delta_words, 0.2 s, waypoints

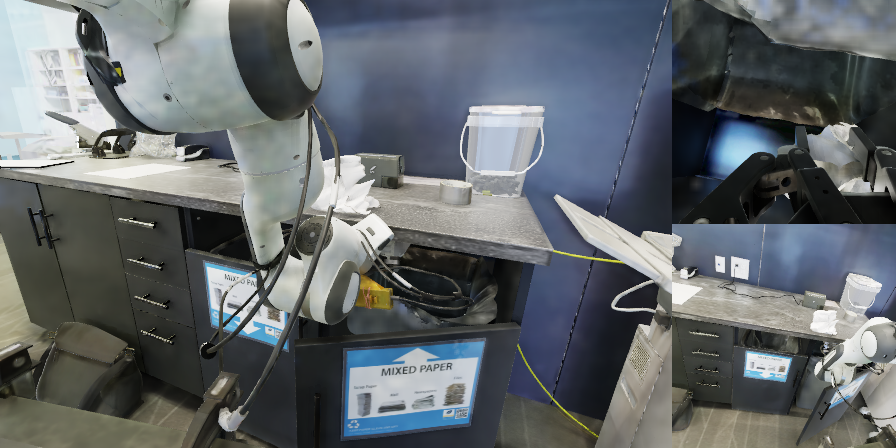R 123 363 747, 45 52 72, -89 18 43, 36. Camera 226, 1 32 95, 100 -2 0

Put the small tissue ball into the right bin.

R right 3 down 10 away 12 tipaway 2 tipright 1 close 28
